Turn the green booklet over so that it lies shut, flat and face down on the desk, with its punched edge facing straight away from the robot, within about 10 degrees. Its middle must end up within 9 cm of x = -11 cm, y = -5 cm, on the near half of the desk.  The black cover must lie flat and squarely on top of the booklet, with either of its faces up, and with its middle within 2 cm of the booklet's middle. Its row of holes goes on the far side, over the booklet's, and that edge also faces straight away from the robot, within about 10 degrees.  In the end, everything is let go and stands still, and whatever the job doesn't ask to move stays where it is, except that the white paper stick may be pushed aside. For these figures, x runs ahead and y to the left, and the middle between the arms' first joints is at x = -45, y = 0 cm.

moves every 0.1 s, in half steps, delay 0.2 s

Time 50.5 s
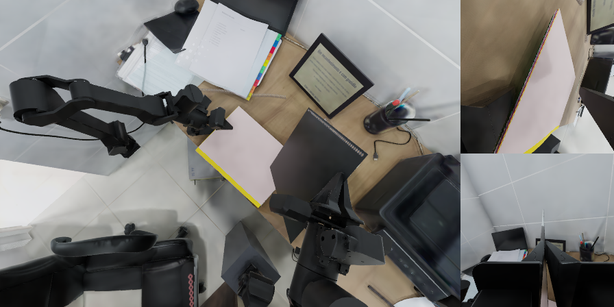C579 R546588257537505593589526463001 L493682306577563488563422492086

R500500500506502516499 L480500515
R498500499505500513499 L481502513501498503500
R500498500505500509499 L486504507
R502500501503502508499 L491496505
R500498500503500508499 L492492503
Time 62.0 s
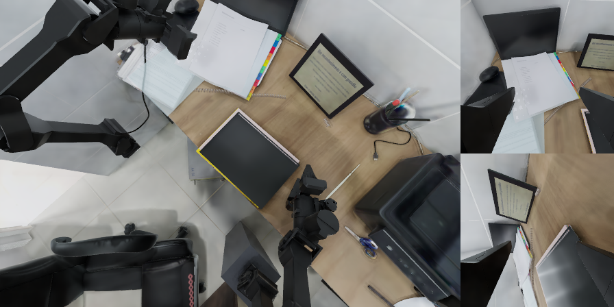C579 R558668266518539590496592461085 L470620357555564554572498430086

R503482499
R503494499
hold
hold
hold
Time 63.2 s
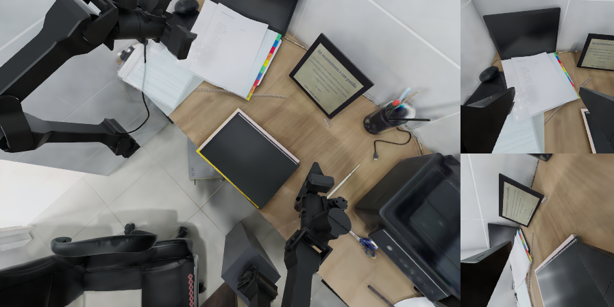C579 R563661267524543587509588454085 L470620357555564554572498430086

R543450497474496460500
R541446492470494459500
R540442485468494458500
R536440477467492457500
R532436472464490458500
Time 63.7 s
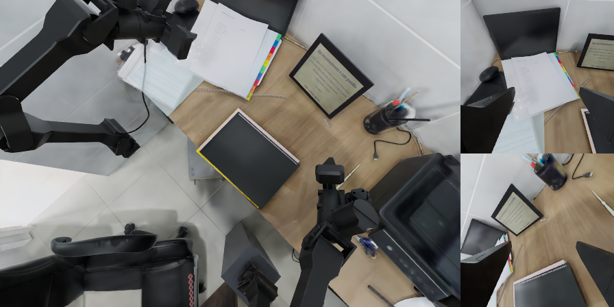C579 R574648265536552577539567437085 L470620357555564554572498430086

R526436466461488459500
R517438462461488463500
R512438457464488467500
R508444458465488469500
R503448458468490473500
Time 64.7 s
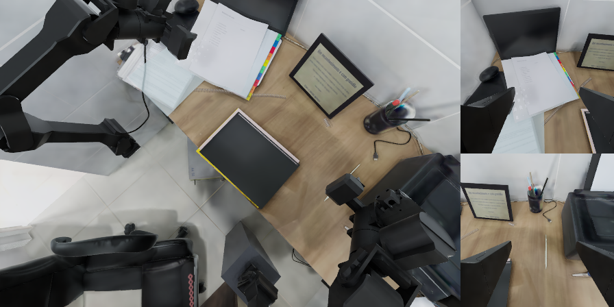C579 R580622249553565555572500431085 L470620357555564554572498430086

R501500498
hold
hold
hold
hold
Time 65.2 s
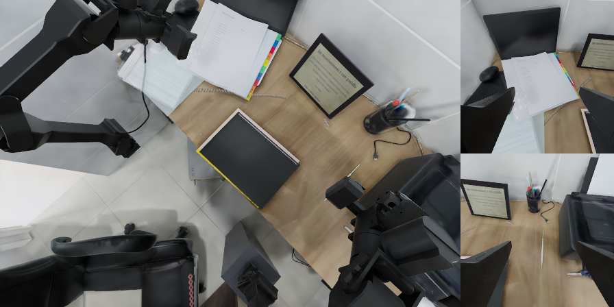C579 R580621248554565554572497431085 L470620357555564554572498430086

hold
hold
hold
hold
hold
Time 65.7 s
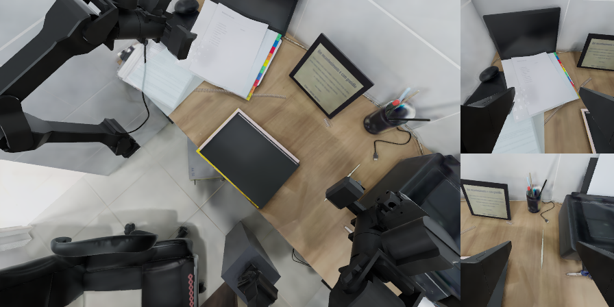C579 R580621248554565554572497431085 L470620357555564554572498430086

hold
hold
hold
hold
hold
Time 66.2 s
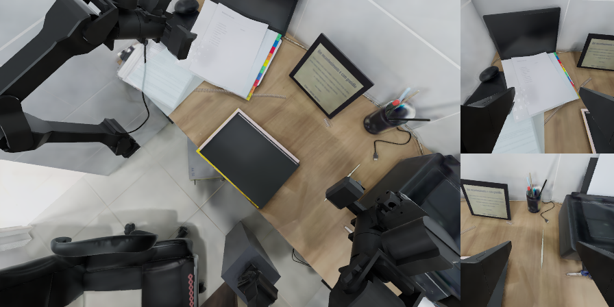C579 R580621248554565554572497431085 L470620357555564554572498430086

done
